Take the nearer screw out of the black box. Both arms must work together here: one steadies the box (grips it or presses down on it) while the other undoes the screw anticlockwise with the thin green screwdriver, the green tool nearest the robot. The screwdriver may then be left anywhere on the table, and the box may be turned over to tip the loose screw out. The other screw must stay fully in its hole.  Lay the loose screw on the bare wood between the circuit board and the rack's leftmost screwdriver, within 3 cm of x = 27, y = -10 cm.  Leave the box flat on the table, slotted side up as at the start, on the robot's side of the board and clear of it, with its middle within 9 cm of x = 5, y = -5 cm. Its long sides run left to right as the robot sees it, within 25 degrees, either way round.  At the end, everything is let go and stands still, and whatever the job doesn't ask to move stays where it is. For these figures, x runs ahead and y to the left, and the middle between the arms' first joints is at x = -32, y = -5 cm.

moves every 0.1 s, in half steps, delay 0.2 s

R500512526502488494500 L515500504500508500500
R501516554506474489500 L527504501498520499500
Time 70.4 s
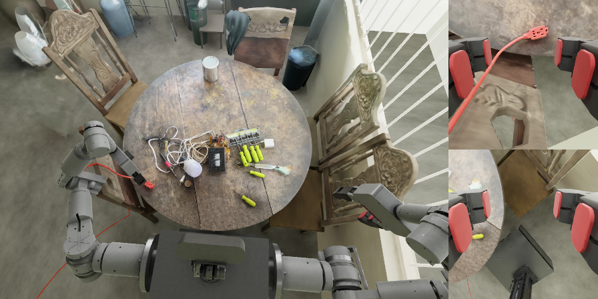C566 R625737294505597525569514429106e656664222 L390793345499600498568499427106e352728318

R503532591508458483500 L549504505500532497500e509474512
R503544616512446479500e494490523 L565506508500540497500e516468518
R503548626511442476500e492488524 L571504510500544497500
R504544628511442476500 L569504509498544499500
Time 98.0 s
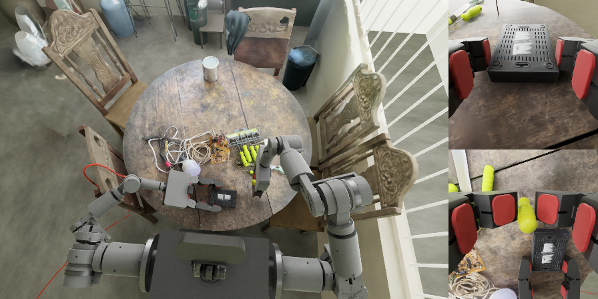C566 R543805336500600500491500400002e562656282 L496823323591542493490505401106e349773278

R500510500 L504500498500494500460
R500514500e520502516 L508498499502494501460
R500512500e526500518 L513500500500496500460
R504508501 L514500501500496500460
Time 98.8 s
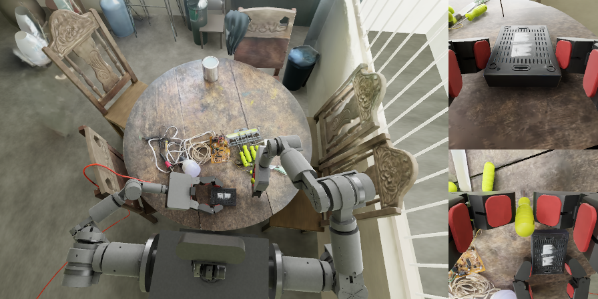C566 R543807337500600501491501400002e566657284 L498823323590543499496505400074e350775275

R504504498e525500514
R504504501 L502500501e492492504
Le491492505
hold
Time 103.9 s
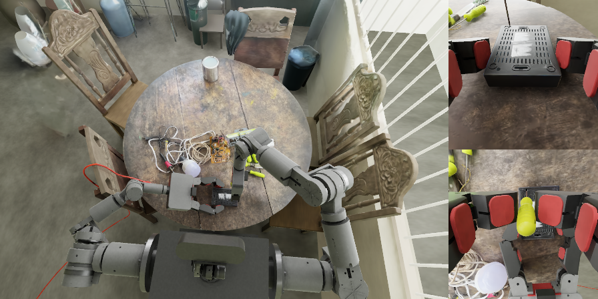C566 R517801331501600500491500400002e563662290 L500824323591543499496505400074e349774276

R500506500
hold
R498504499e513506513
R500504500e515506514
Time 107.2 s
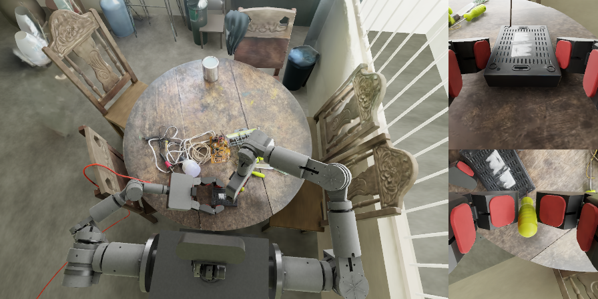C566 R520803326500600499548501588002e579669301 L500824323591543499496505400074e349774276

R508500509500394500499e497496498
R507500511500394500499
R504500511500394500499
R503502512500394500499e496504502
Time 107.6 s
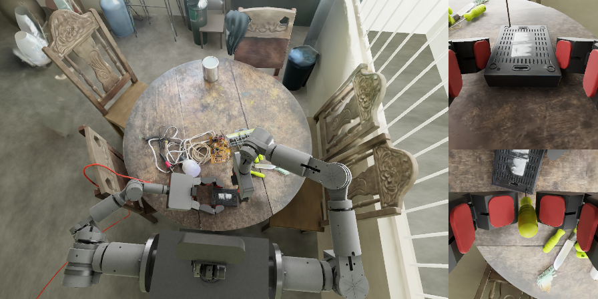C566 R522803328500600499471501596002e581671302 L500824323591543499496505400074e349774276

R501502508500408500499e489494494
R498500509500422500499
R498500506500458500499
R500502500500490500499
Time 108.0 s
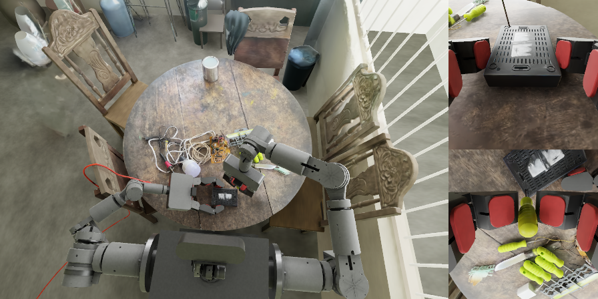C566 R522804330500600499415501553002e580672303 L500824323591542499496505400074e349774276

hold
hold
hold
hold
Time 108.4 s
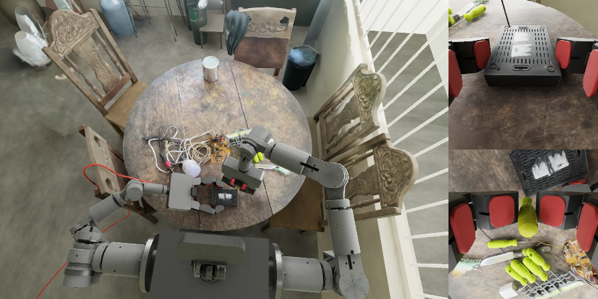C566 R522804330501600499409501542002e580673303 L500824323591542499496505400074e349774276

R500486500
R500472500
R510460497496504502499
R516456492493508505499e524466483
R535464484486516512499e557470486
R550474478479524517499
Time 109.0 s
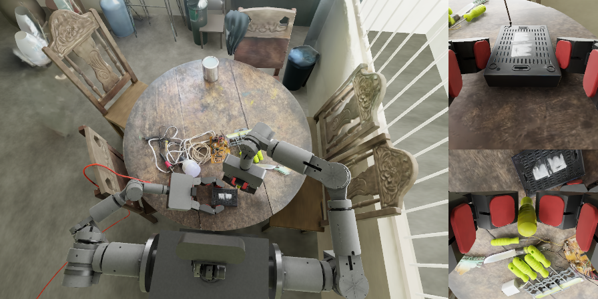C566 R523798330500600497410501544002e584671303 L500824323591542499496505400074e349774276

R562486472474532520499
R569494470472534523499
R569498470470534525499e618522488 L508480503504500498490
R566500471472534523499e609524481 L515458507507502498490e494488518
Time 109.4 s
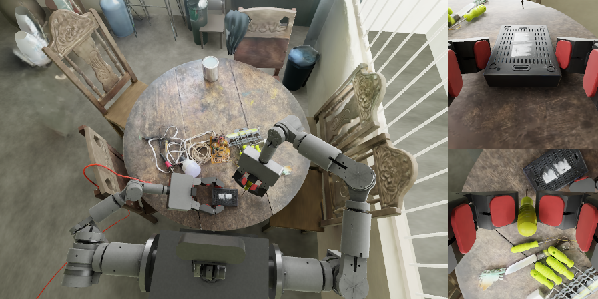C566 R534793325486598484420498560002e601669301 L500824323591542499496505400074e349774276

R553506475473532527499 L529446525529506495490e501492521
R543514478475532529499 L540440544551510489490
R528528481478532531499 L541444555564514489490
R515534487482530536499 L539450561569514490490
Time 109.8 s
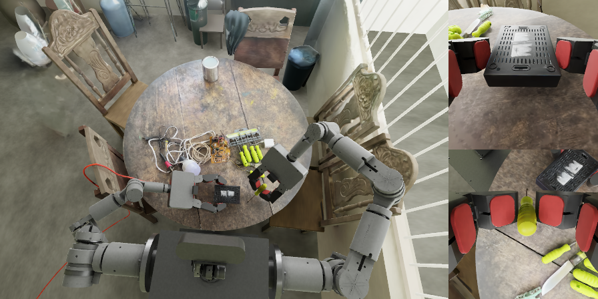C566 R546794319462588471437499577002e625677298 L504816326592540502493520402074e350774279

R509540492483530538499 L531456575571512497490
R506542492483530538499e566576468 L523462584572508503490
R506542489483530538499e552576469 L516468594573506511490
R506540489482530536499 L508470603572502518490
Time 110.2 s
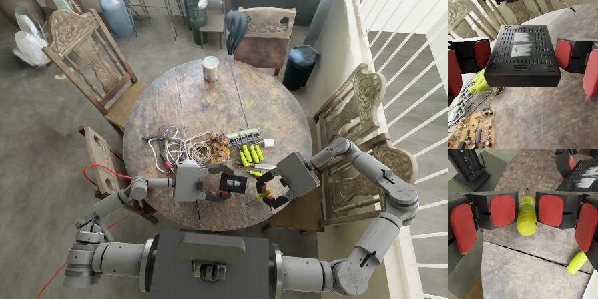C566 R548801316435570470455496589002e645694292 L511806339594533511486565425074e354775282

R506542489482530536499 L505472608572500521490
R504542488483530538499 L503472606572500521490
R503534490487524530499 L503472604572500521490
R503524492488518521499 L503474604572500521490
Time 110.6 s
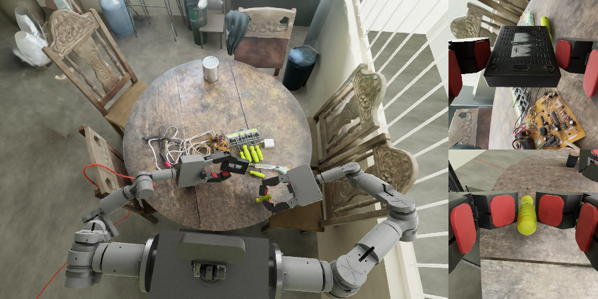C566 R549809314414546480476498597002e653711286 L512800361590535527474591468074e360775288

R501510498494510511499e494524501 L502478585566502529490e534502519
R498504499e495500506 L499478570563502536490
L494482546554500547490
L492484527549498554490
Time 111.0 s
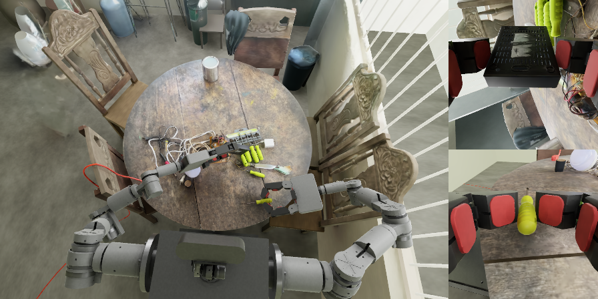C566 R550814312407534487487502599002e654722284 L512796380583534544456588515074e367776291

L490484515547496557490
L487484513547494560490
L488492509546496559490e604502513
L489500507546498559490e633534449
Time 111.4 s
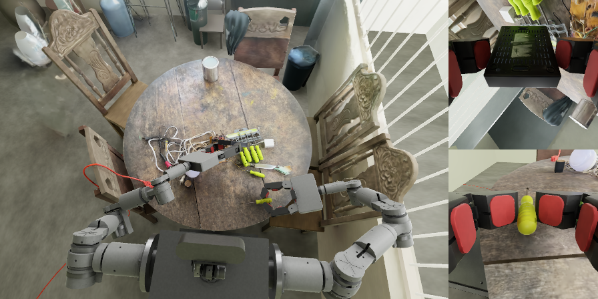C566 R550814313407534487487502599002e654722284 L511794385566547559426554541074e382777295

L497524495546500559490
L500550480546502559490
L504552475537506544490e562542358
L504546478527506531490
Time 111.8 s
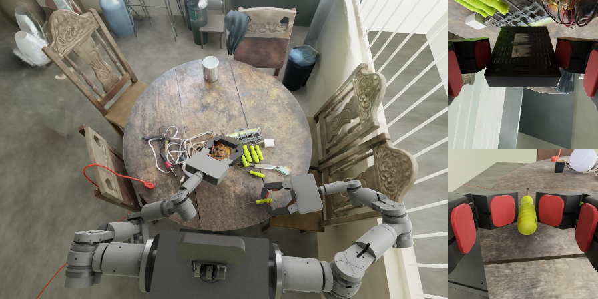C566 R550814313407534487487502599002e654722284 L510796385545547576414501551074e404783285

L499544482525502514490
L495540486526498503490e465520427
L495528484523498493490e465516427
L495518484523498487490
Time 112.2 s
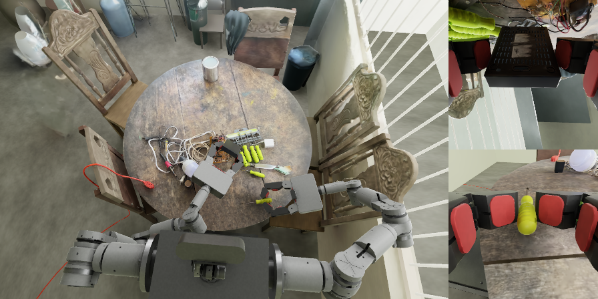C566 R550814313407534487487502599002e654722284 L510806381539538584417475550074e408789264

L495512486524498486490
L497512488523496487490
L497508488523496487490e495502484
L496500489523498487490e501500488
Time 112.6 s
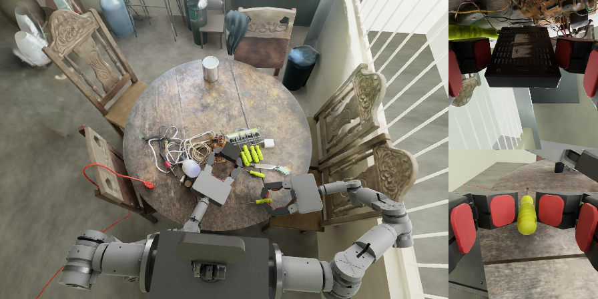C566 R550814313407534487487502599002e654722284 L509812378539521589414475544074e401791254

L497500488521498489490
L496502489521498489490
L499496494513500493490
L500492500e507500495
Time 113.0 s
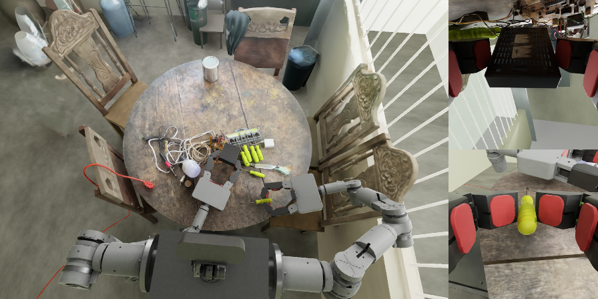C566 R550814313407534487487502599002e654722284 L508815375538505592411477538074e401791255

L500494500e504500488
hold
hold
hold
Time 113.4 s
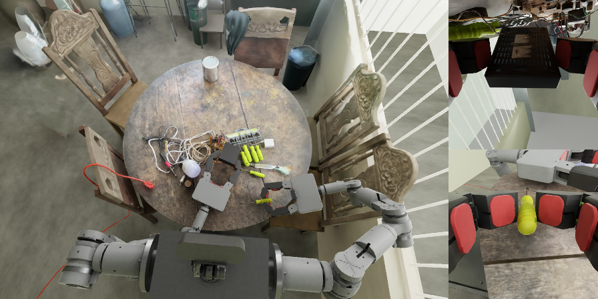C566 R550814313407534487487502599002e654722284 L508813375539500592410477538074e402791256

hold
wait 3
L501478506486502502490
L501458511472506503490
L500448513465508503490
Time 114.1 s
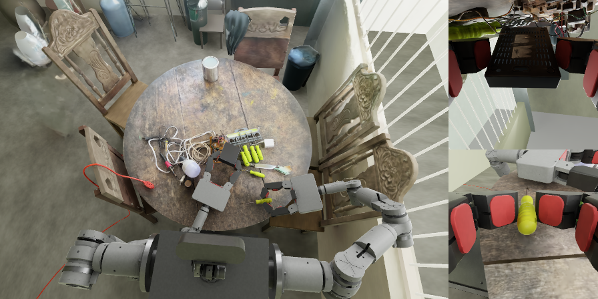C566 R550814313407534487487502599002e654722284 L508813375539502592410477538074e403791254

L503446510465510503490
L502468504477506500490e540490462
L507488498490504497490e518496486
L504500498
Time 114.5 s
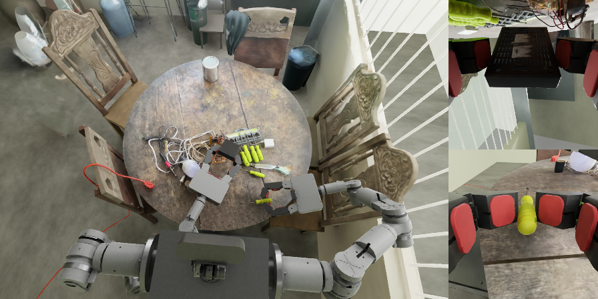C566 R550814313407534487487502599002e654722284 L507802378542521588413482546074e404790241

hold
hold
hold
hold
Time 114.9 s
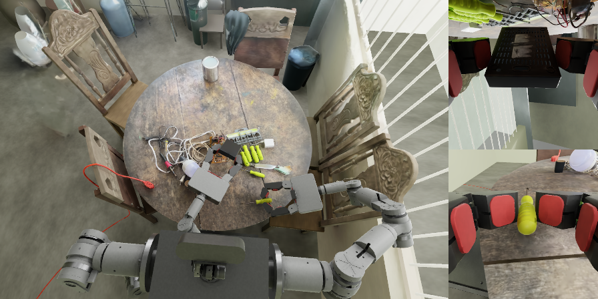C566 R550814313407534487487502599002e654721284 L508802378544523587413485548074e407790240

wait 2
R503490502505490487499 L501488511485500496490
R503480505511480476499 L503474522471500492490
R505464514519466459499 L509466527458500482490
R505456516523458447499 L513462528453502479490e544484638
R507452521529454444499 L514468521452504470490e515484644
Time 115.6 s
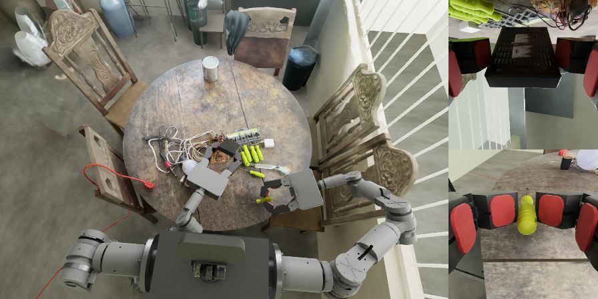C566 R550811313414546480477499597002e651711287 L508799381544534583413495548074e412789246

R505452519529454444499 L510474516456506466490
R508458519532452446499 L512490504458506457490
R507462521533450452499 L515496497460506451490e440502554
R510472520536446460499 L515502491461504449490e407510547
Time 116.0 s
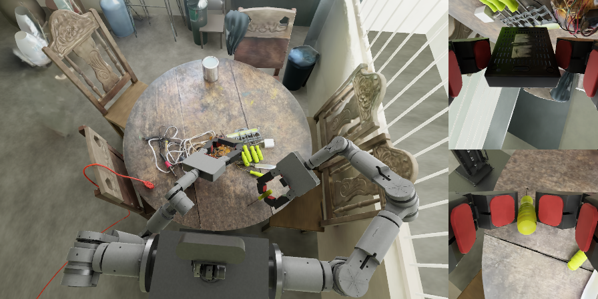C566 R551801317447579469446497584002e636684295 L510794385556548568417531546074e416786268

R510476523540444465499 L511502493462504448490
R512480527542442469499e411416468 L511502486459504448490
R511482529542440472499 L510502480458504450490e421504510
R510486523532452479499 L508508463453502456490e428502507
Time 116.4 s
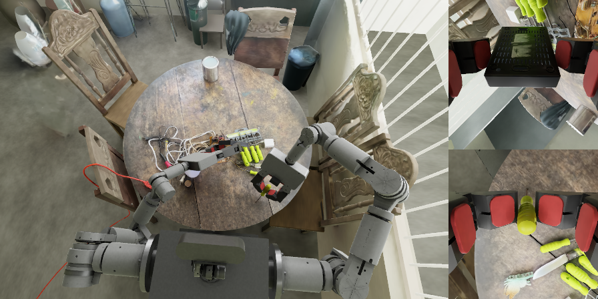C566 R553796321483596480417497556002e614665295 L512794384574541553438571533074e402787274

R506488518524464486499 L504512452450500463490
R505494509512526491499 L503518431444498471490
R502498504504582495499 L501516417440500476490
R500500503501602498499e457472471 L499518408436500481490e477502490
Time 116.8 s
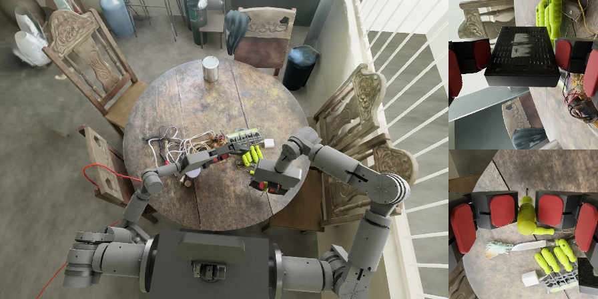C566 R555793324500600498406501533002e603653288 L513797376585533540462592504074e392788274

R497498500500602500499e456472468 L497518406436500481490e473502489
R499498502502602501499 L496520408438500482490
R500500500500600500499 L500520406438500482490
R500500500500600500499 L496520411437500484490
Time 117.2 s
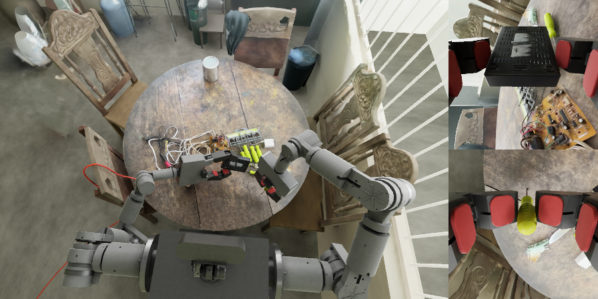C566 R555793325501600499450502587002e595648283 L513800357591534525477589461074e389788271

R498500499500602500499 L492522413437498486490
R499498502500602500499e449486471 L485526422437494494490
R499500502500602500499e445490470 L477534429436492498490
R496500502502602501499 L470538438439488503490
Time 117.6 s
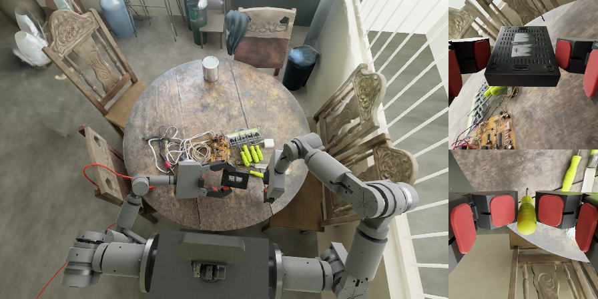C566 R555793325501600498523501597002e587646278 L512805339594533511486564425074e388789265

R497498500500602500499 L465540447440488509490
R500498500500602500499 L466544456446490511490e485500493
R500500500500600500499 L467548461451490510490
R499500502500600500499 L475546473471494505490
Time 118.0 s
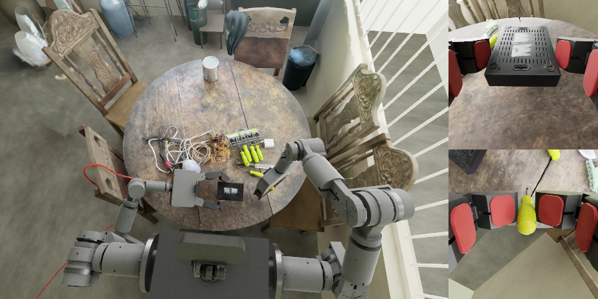C566 R555793325500600499584501555002e577644273 L505813326592539502492524403074e386790260

R499500502500602500499 L483542486489496501490
R500500500500602500499 L494526495
R500500500500602500499 L498516499
R497500500500602500499 L500510500
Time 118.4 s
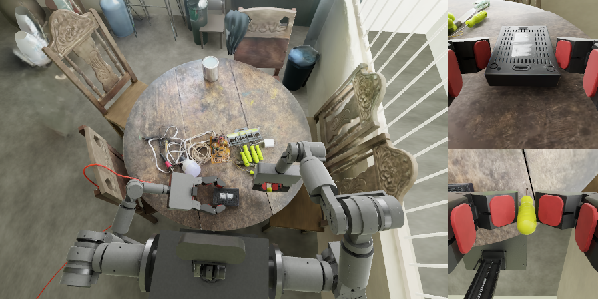C566 R555793326500600499598500483002e568645269 L501822322591542499496506400074e384790259

R497500500500602500499e482504494 L500508500
R500500500500600500499e491502495
R501500498500600500499
R500500500500602500499
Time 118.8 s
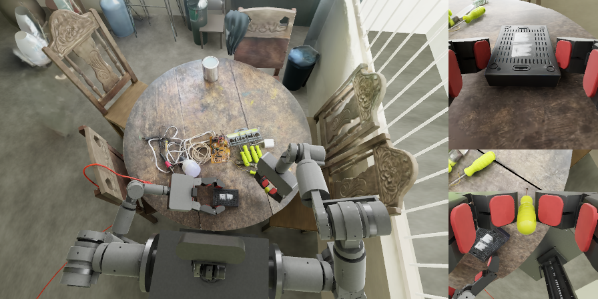C566 R555793325500600499559500419002e561647266 L501823322591542499496506400074e384790258

R497500500500602500499e481510495
R499500502500558500499e499502502
R500500500500514500499
hold
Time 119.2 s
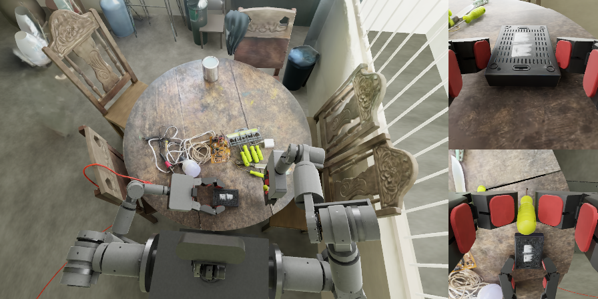C566 R555793325500600500493500400002e556649265 L501823322591542499496506400074e384790257

hold
R493516502
R486532502
R457528510
R428514515e495516526
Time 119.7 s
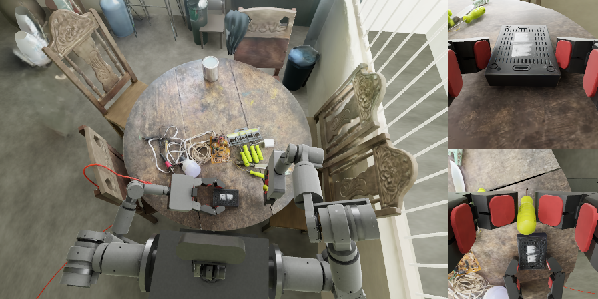C566 R554795326500600500491500400002e556649266 L501823322591542499496506400074e384790257

R407498519e493516525
R404486522
R401484519
R402488515
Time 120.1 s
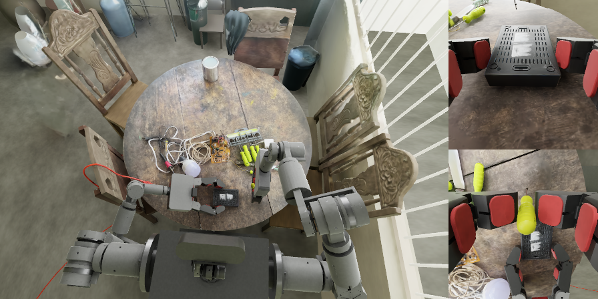C566 R538796330500600501490500400002e554653270 L501823322591542499496506400074e384790257

R423496508
R444504500
R472514496
R494520501
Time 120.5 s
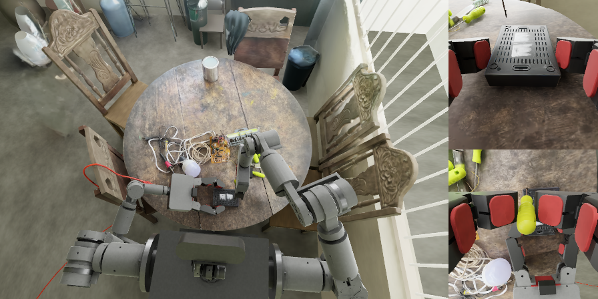C566 R520794332499600500491500400002e553657277 L501823322591542499496506400074e384790257

R500512500e514504518
Re515502514
hold
hold
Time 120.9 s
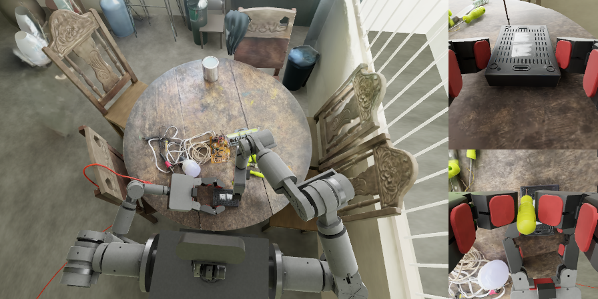C566 R518797331500600500491500400002e555659280 L501823322591542499496506400074e384790257

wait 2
R498502499
R495502496
R497502498
R498504499e516502518
R500506500e523504523
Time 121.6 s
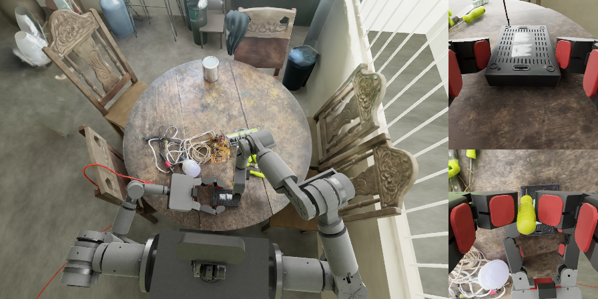C566 R518797332500600500491500400002e555659281 L501823322591542499496506400074e384790257

R502506501
hold
hold
hold
